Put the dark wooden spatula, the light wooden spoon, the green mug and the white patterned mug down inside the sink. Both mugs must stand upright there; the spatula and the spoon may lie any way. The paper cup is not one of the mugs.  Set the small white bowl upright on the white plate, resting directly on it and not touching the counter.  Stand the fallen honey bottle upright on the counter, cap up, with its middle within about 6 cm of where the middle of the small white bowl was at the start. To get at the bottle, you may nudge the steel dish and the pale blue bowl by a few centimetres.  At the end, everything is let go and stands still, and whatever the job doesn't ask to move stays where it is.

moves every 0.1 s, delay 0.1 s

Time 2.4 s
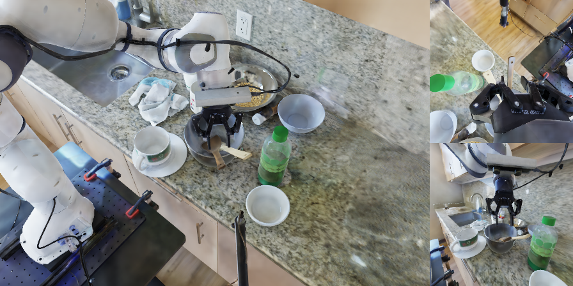C554 R500698395507587451401500486049e402588374

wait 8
R500506498
R500512495
R500521492
R501527489500500500500
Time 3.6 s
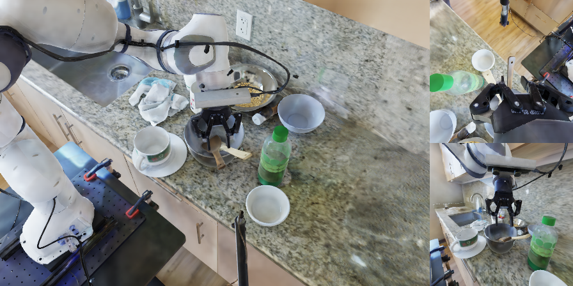C554 R500700394507587451401500485049e402588374

R502530488
R503530488
R503525490
R504520492
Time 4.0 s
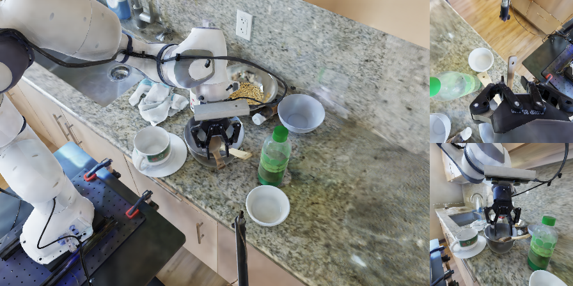C554 R499707391508587452401500484049e403588375

R504513495
R504508497
R504505499499502499460
R504503499499502499460
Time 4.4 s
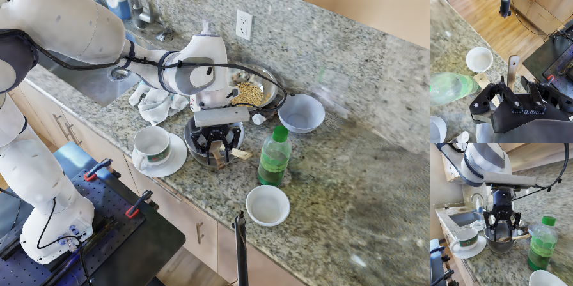C554 R499710390507587452401499483046e404589375

R504503499499502499460
R504502499499501499464
R503501500499501499475
R503500500499501500478
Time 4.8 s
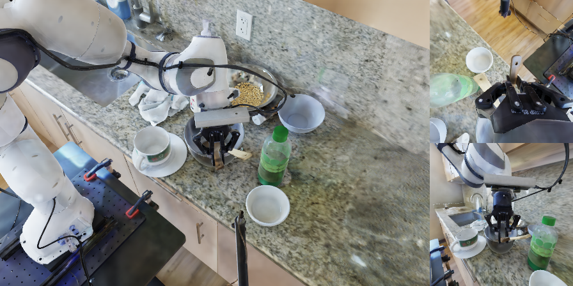C554 R500710390508587451401500484021e405589376

R503500500499501500478
R503500500500500500478
hold
hold
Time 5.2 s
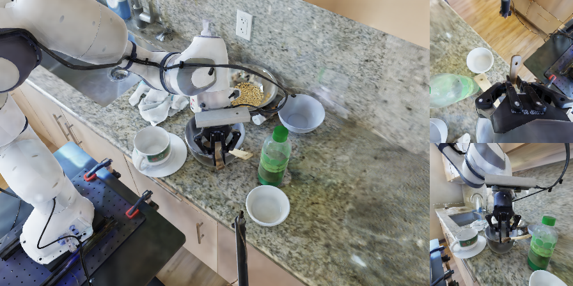C554 R501710390508587451401500485021e405589376

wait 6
R499491500
R499482501
R499464501501499501490
R497447501502497502490
